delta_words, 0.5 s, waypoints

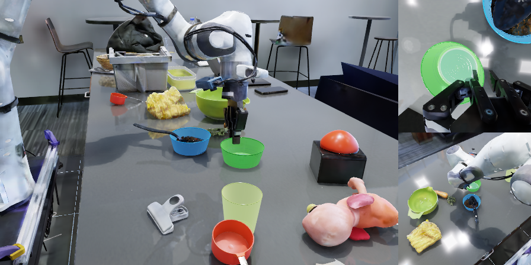R 105 391 912, 1 97 -25, -25 24 94, 21. Camera 435, 0 38 93, 100 -1 0

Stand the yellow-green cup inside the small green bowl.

R right 2 up 3 tipaway 0 open 4
